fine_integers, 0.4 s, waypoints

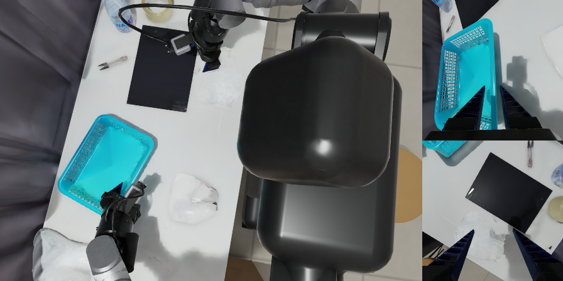R 270 -326 122, 29 18 -94, 52 -85 0, 89. L 436 97 44, 12 -65 -75, -84 34 -42, 36. Camera 173 74 1059, 2 -16 -99, -99 -14 0
26972,-32616,12212,-28928,-8190,-5005,8949,43646,9658,4447,13775,-23627,9631,3643

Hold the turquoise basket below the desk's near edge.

26920,-32555,12229,-28991,-8005,-5001,8868,43899,9048,3646,13720,-23680,9656,0
